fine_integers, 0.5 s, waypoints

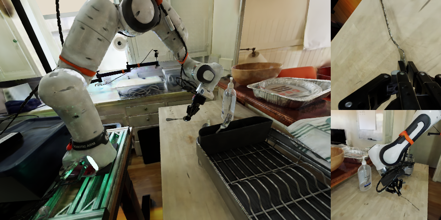R 462 225 49, -55 -5 -84, 62 64 -45, 8. Camera 290 -451 453, 5 90 -43, 99 -11 -11
46181,22490,4861,-10853,-23766,3929,752

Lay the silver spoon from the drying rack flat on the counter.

46223,23578,3011,-11100,-23581,3482,20
